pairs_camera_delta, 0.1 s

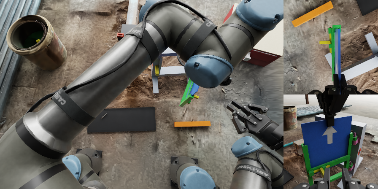R 344 43 556, -55 -61 56, 79 -60 12, 22. L 233 -80 560, 5 24 97, -92 -37 14, 4. Camera 831, -4 -27 -96

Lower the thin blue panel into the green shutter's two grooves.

R: position x=+0 y=+0 z=+0 rotation rx=-0.1 ry=+0.1 rz=+0.0 | L: position x=+2 y=+8 z=+36 grip=-4
